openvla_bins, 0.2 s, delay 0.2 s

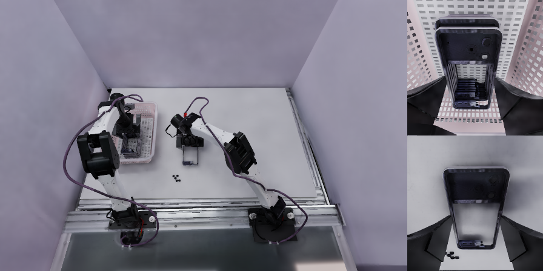R -67 62 1053, -1 28 96, 100 -1 1, 80. L -371 -1 1029, -2 31 95, 100 -6 4, 80. Camera 961, 1 -52 -85

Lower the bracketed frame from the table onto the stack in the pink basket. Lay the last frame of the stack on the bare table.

128 128 128 128 128 128 184 128 128 128 128 128 128 184
